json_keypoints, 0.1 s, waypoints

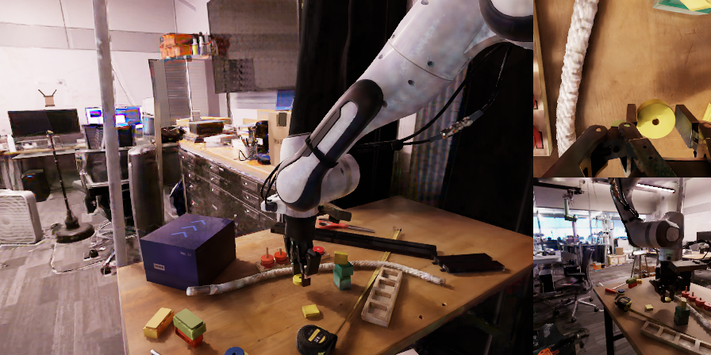R 568 -33 41, -2 1 -100, -94 35 2, 36. Camera 133 471 469, 71 -66 -26, -68 -73 -3
{"arm": {"points": [570.5, -33.9, 161.5, 594.1, -42.7, 40.9, 542.0, -23.1, 42.1]}}

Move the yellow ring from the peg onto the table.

{"arm": {"points": [563.0, -32.2, 146.4, 572.1, -35.0, 26.4, 553.3, -27.6, 26.5]}}
